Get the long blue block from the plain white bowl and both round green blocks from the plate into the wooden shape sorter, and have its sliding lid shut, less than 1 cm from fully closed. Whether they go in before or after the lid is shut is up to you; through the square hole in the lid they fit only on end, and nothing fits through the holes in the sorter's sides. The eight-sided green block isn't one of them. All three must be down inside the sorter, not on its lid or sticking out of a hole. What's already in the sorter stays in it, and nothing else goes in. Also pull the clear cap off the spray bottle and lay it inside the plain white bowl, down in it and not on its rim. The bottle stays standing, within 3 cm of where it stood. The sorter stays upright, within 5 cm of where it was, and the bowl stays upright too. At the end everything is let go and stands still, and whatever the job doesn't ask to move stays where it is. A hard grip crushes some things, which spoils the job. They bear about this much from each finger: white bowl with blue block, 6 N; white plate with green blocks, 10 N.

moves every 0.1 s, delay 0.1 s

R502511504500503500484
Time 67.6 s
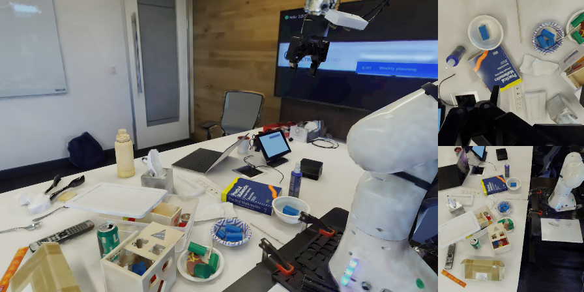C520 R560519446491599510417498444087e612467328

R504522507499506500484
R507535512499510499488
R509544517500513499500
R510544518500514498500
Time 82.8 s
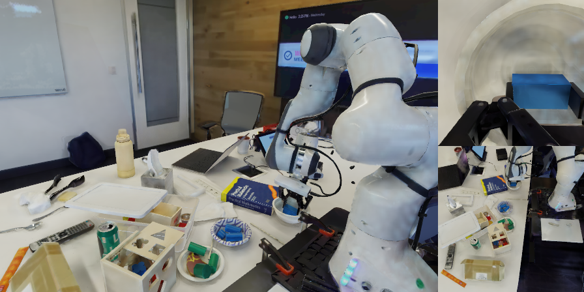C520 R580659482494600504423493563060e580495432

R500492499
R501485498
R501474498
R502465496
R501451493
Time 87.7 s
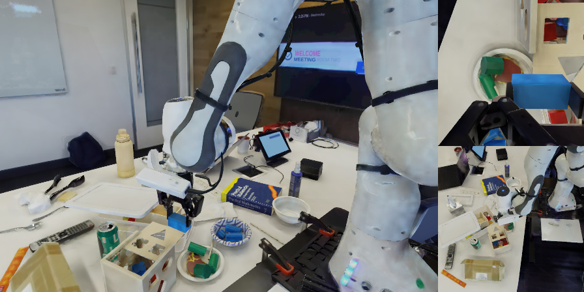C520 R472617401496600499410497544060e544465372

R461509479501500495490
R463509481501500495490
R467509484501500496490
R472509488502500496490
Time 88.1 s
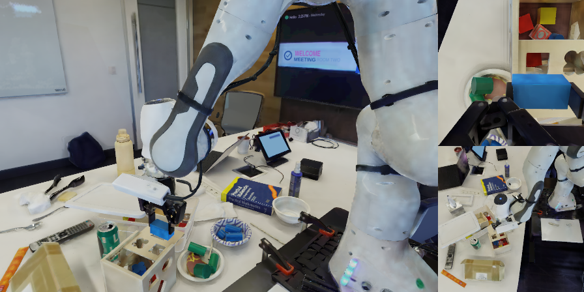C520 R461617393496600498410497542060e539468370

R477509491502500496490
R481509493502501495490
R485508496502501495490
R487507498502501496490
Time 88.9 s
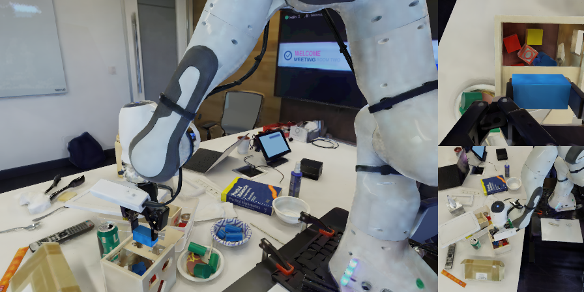C520 R452618388497600498409498541060e535471368

R492507499502501496490
R494507501502501496490
R496507502502502496490
R497507503502502496490
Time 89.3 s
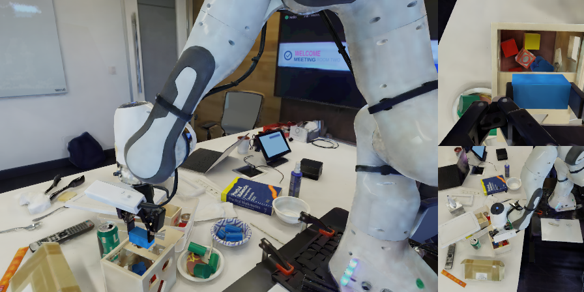C520 R450618387497600498409498540060e534472368

R498507503502502496490
R498506503502502496490
R498506503502501497490
R498504502
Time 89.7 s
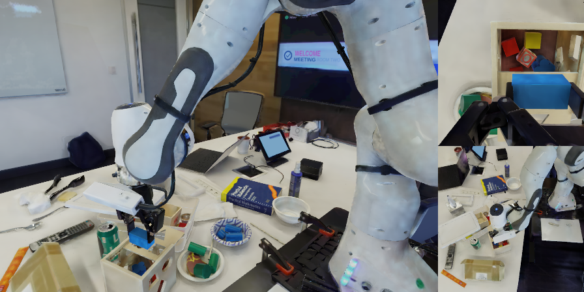C520 R450618387499600499409499541060e533472368

R499503502
hold
hold
R501498501
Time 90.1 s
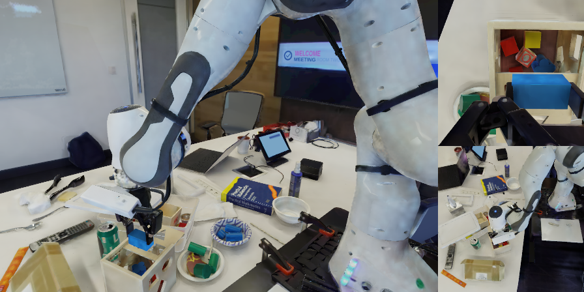C520 R450620387500600499409500542060e531474368

R501498501
R501498500
R501498500
R501498499
R501498499
R501498499
R501498500
R495500492
R489501484
R486507481
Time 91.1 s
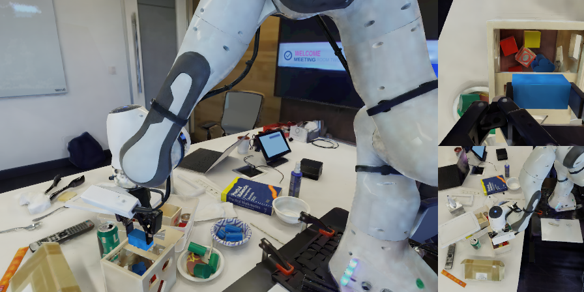C520 R449620387500600500409500541060e531474367

R485514480500501500490
R489525488
R492534495
R494539501
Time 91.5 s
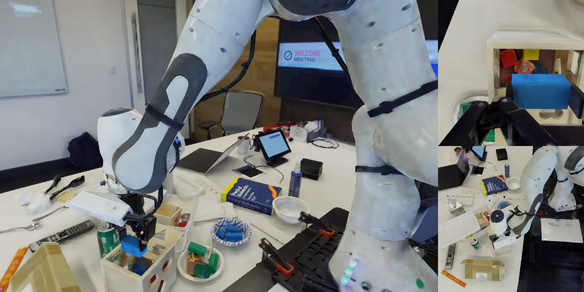C520 R447621381500600500409500541060e529475366

R493540503
R492540503
R492540504
R492536504499502503490
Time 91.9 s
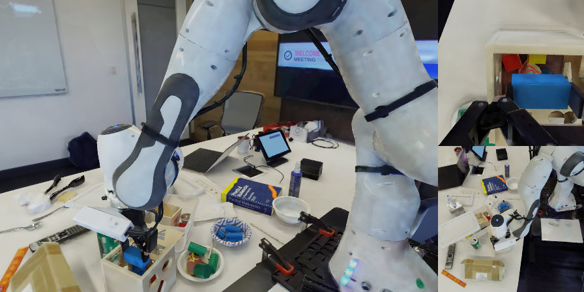C520 R448630382503600501409502541060e524480366

R492533503499502503490
R491524502498502503490
R491517501498502503490
R491511500498502503514
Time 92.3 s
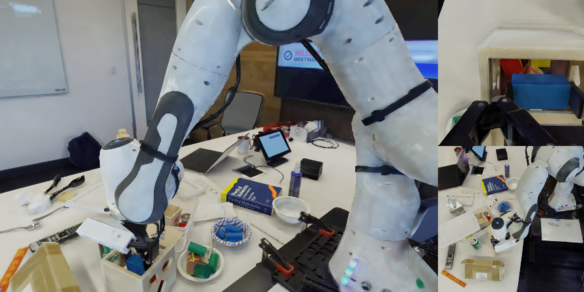C520 R448638383503600501409502541060e520485366

R491508500498502503512
R492507499498502503512
R493507499498502503506
R495496499498502503500
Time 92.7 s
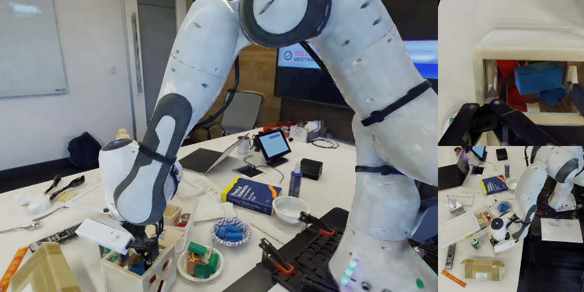C520 R447638383502600501409502541072e520485366

R497483498
R498465499499500501500
R501450498
R510449503500492498474
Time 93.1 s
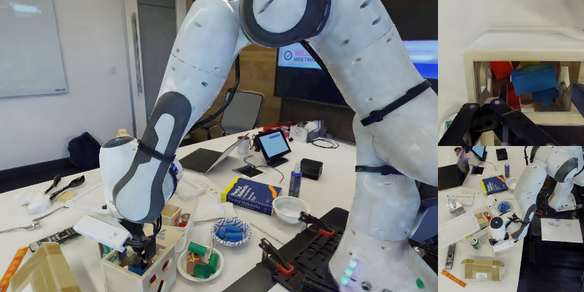C520 R444636383499600501410499543072e521485367

R521453508501485496474
R531467514502477495477
R537479519504473494487
R540487522504471494500
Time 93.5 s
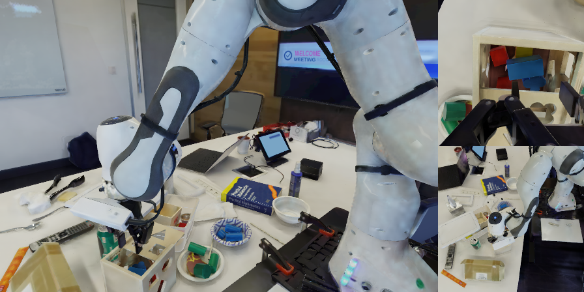C520 R445625385499600501405499532047e526478367

R539490522505470494500
R537490521505470494500
R535489521505469495500
R534488520505469496500
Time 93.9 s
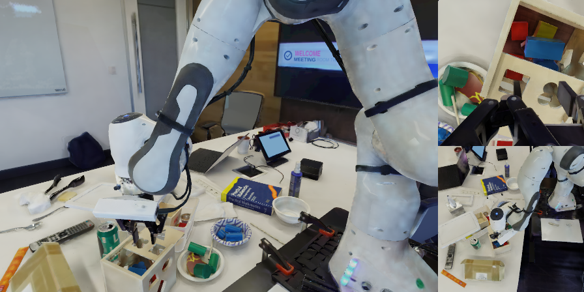C520 R453624391503600505400503506045e530475369

R533488521506469498500
R532488521506469499500
R532489520506469499500
R532489520505469499500
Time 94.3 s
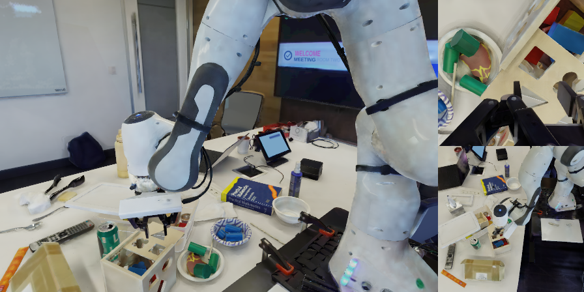C520 R459623397503599512403506478045e533473371

R532488520505469499500
R532488520505469500500
R532488519505470500500
R532489518505470500500
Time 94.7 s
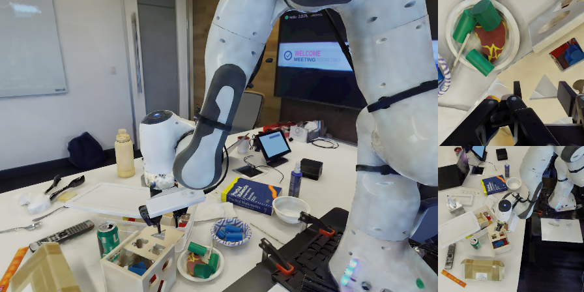C520 R466622403500599517412508453045e536470372

R531489517505470501500
R531490517505469501500
R531492517505469501500
R530495516504469502500
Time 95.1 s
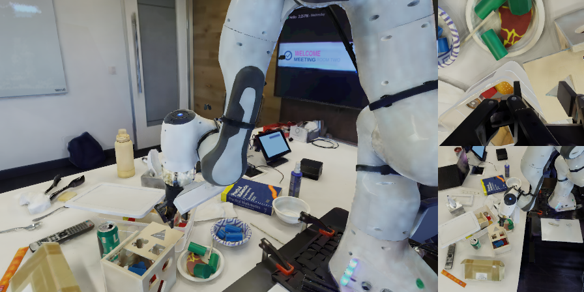C520 R472621410494597522428511431045e539468374

R529497514504470502500
R528503513504470502500
R527509512504470502500
R524524511504471501500
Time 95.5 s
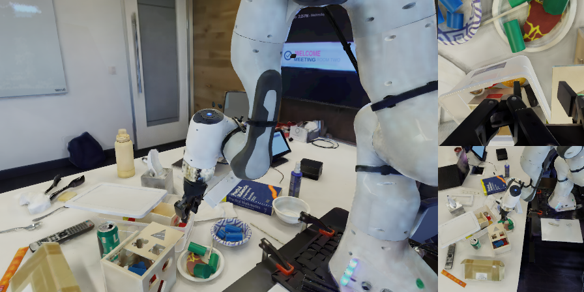C520 R480621416484596522449511415045e539469374

R522536511505472501500
R516536509505478499500
R510539509505484499500e449553480
R505536508505489499500e464543493
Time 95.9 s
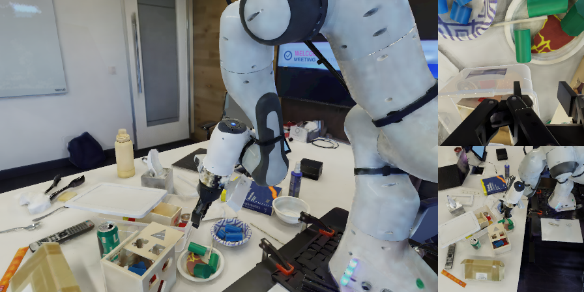C520 R486629418477595519468511406045e525480366

R500530506504492500500
R499525504502494500500
R499520504501495501500e491514517
R498512505501496501500e498505519
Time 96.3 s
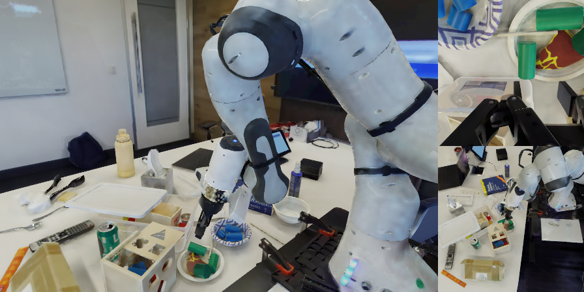C520 R487638419477595521474515405045e516490365

R498508504500496501500
R499505503500497501500
R498505503501497501500
R498506502501497501500
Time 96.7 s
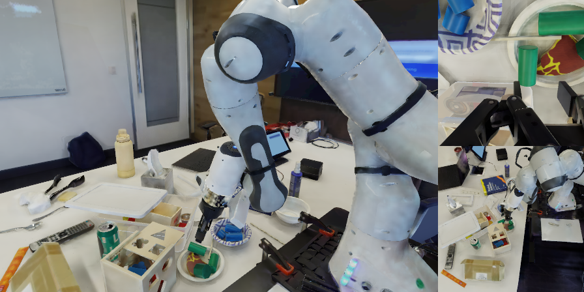C520 R487642420477595520475514404045e515493369

R498508501501497501500e498505510
R499509501501497501500
R499506502501497501500
R500502502
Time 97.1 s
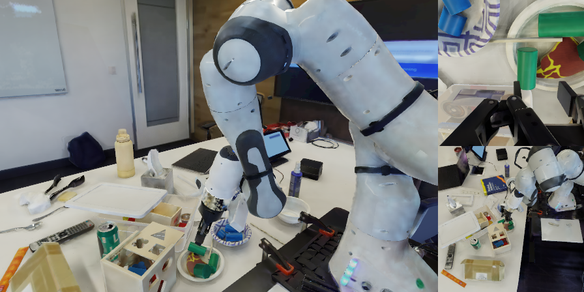C520 R487645419476595520475514404045e514494371

R499499502
R499498502
R499497502
R499497502
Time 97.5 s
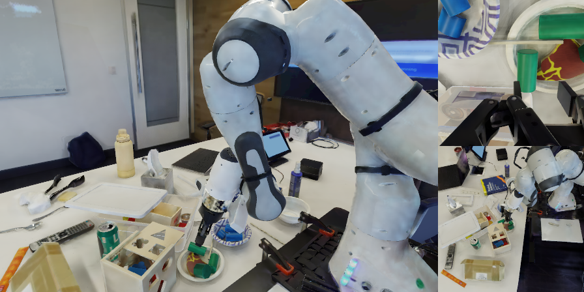C520 R487646419476595520475514404045e514495372

R500497501
R500498500
R500498499
R499498498
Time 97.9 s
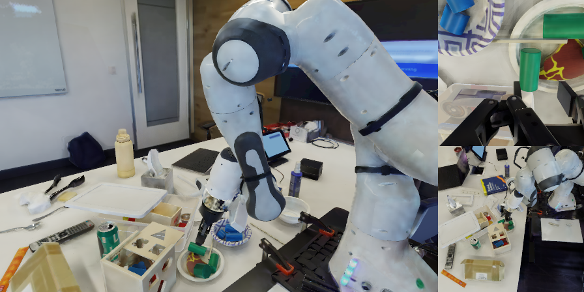C520 R487646420476595521477515404045e514495372

R499498498
R499498498
R500498498
R499498499
R499497499
R498497499
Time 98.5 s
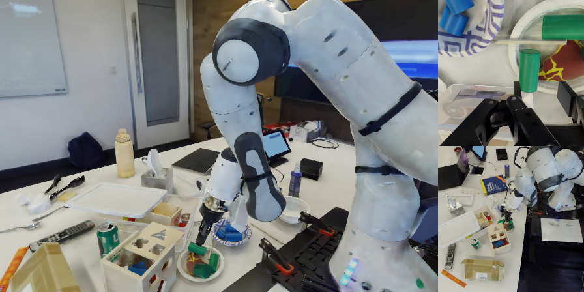C520 R487646420476595521477515404045e514495372

R498498499
R499498500
R499498500
hold
hold
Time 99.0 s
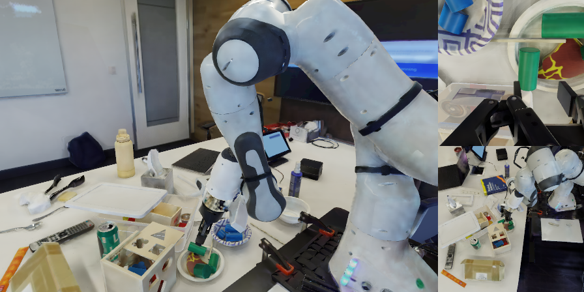C520 R487645420475595521477515404045e514495372

hold
hold
R502501500
R502501500
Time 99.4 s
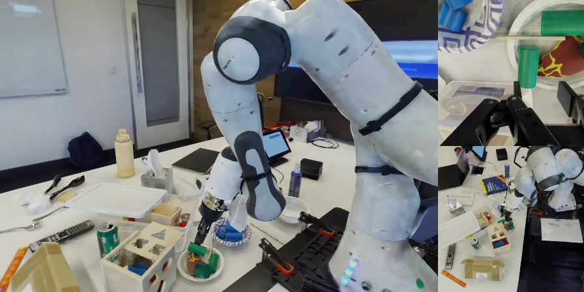C520 R487645420475595521477515404045e515494374

R502501500
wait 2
R500509505499500502500
R499516509498500504500
R497523511498500504500
R497524513498500503500e518512570
R493522512e513516553
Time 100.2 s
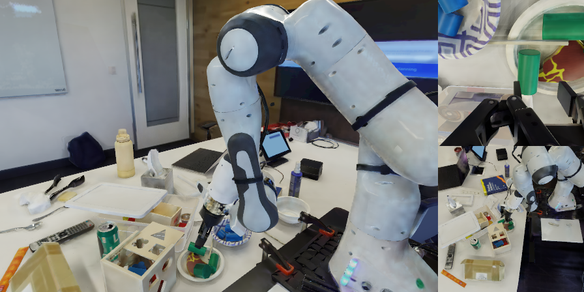C520 R487649421472594519477513404045e518495385

R492518506
R492519502
R494522499
R494524498
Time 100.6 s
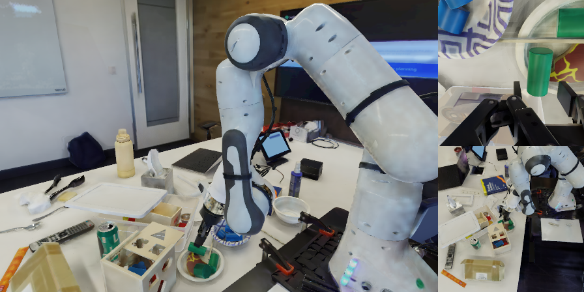C520 R485651424470594519477512404045e522496397

R495524499e495522512
R496524500e495522513
R496524501
R497523502
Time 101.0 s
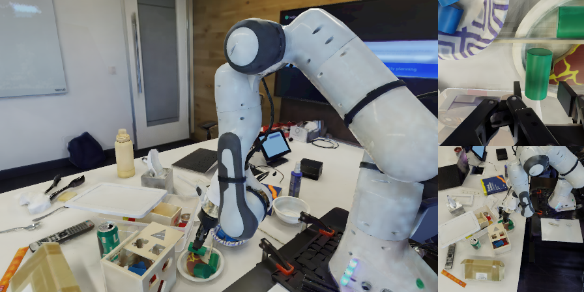C520 R484654424470594519477513403045e522499400

R498520501
R498518499
R498516498
R499514498
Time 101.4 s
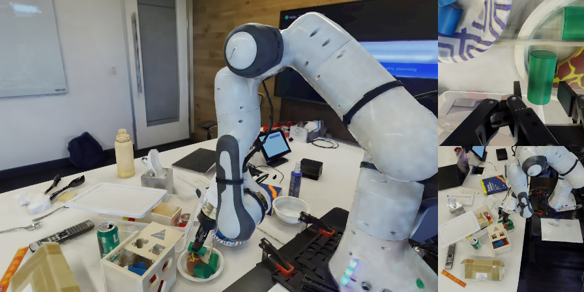C520 R483656425470594519477512403045e522501401

R499514498
R500513498
R500512498
R500510499
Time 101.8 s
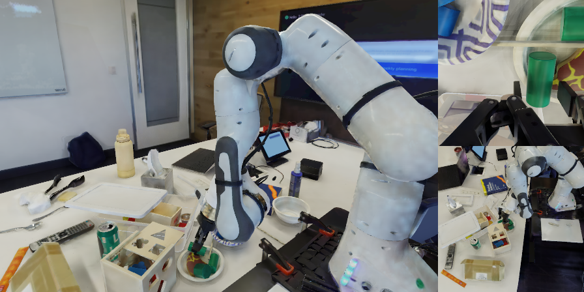C520 R483657425471594519477512403045e522502402

R499506500
R499502500
hold
R500498499
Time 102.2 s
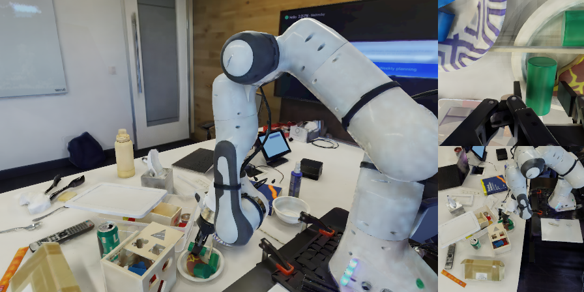C520 R483660425471594519477512403045e521504402

R501498499
R501498499
R501498499
R501498499
R501498499
R501498499
R501498499
R501498499500500500460
R501498499500500500460
R501498499500500500460
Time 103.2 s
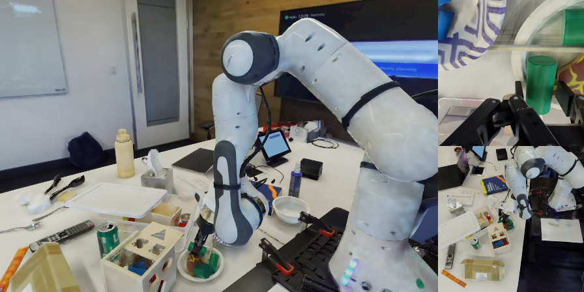C520 R483660425471594519477512403037e521504402

R502499499500500500468
R502499499500500500471
R501499500500500500471
R502493499500500500471
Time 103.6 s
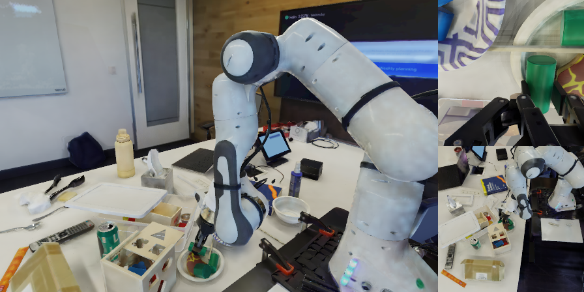C520 R483660424471594519477512403029e521504402

R504487498
R507478496
R510471495
R514458493
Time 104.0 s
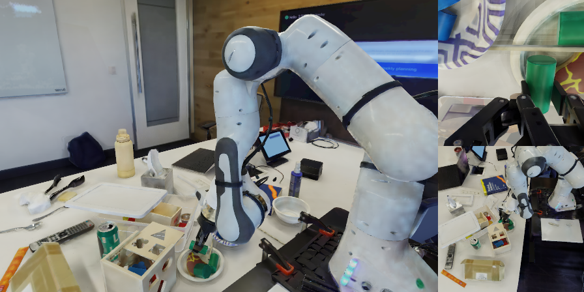C520 R484657424471594519477512403029e522501401

R518448492499500499490
R518439492498500496490
R517434493497501494490
R510432493495502491490
